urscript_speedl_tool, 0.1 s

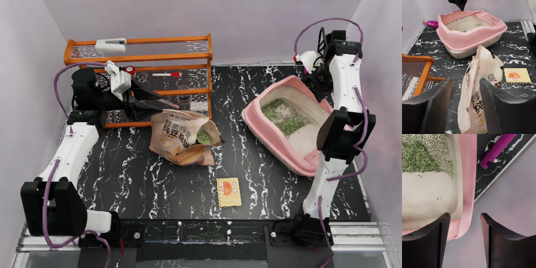R 429 763 616, 9 96 28, 75 -25 61, 45. L -133 631 481, 99 2 14, 14 7 -99, 41. Camera 934, -1 86 51, 100 1 0

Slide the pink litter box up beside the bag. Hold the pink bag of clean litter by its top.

speedl(in_tool([0.000, 0.000, 0.000, 0.00, 0.00, 0.00]), a=5) # right
rq_move(122) # right
speedl(in_tool([-0.004, 0.000, 0.001, -0.02, 0.00, -0.02]), a=5) # left
rq_move(135) # left
